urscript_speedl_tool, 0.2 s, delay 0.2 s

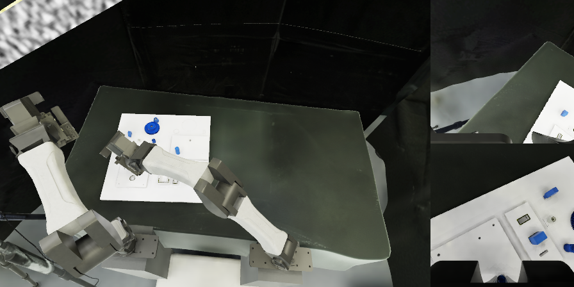R -254 857 402, -41 82 40, 52 -15 84, 9. L -453 665 392, -44 68 59, 80 -1 60, 72. Camera 899, 2 86 51, 100 -3 0

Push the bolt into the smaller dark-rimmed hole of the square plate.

speedl(in_tool([-0.005, 0.004, -0.001, 0.08, 0.13, 0.08]), a=5) # right
rq_move(255) # right
speedl(in_tool([0.000, 0.000, 0.000, 0.00, 0.00, 0.00]), a=5) # left
rq_move(0) # left
